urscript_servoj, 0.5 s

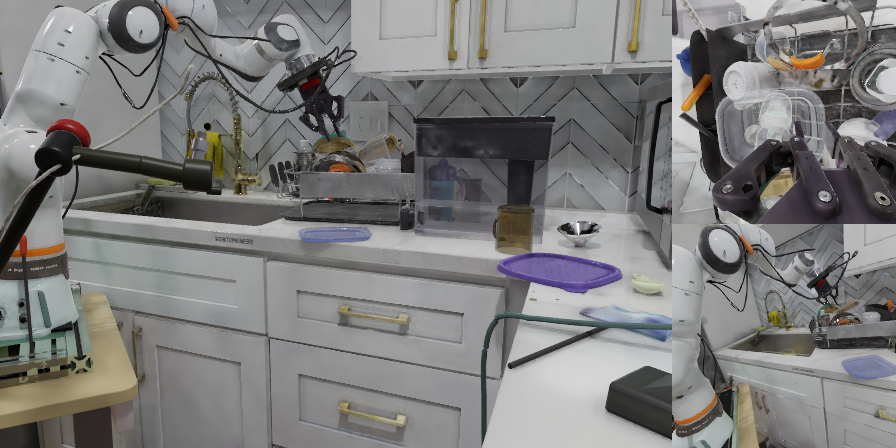R joints 10 22 7 -78 -32 107 -20, 716 88 212, 24 -41 -88, -64 61 -46, 27. Camera 41 -1202 252, 46 87 -19, 88 -47 0
servoj([0.1818, 0.3899, 0.1219, -1.3639, -0.5511, 1.8637, -0.3500])
rq_move(176)

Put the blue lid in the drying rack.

servoj([0.0893, 0.0914, 0.1051, -1.7090, -0.4509, 1.9382, -0.4619])
rq_move(178)
